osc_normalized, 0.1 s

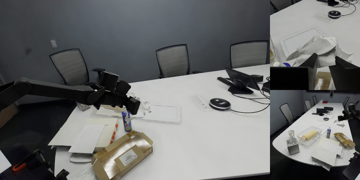R 580 -204 282, 81 -23 -54, -28 -96 -2, 13. Camera 125 -539 639, 73 51 -46, 53 -84 -10

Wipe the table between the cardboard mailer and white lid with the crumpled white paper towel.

[-0.150, 0.042, 0.063, 0.006, 0.042, -0.019, 0.82]
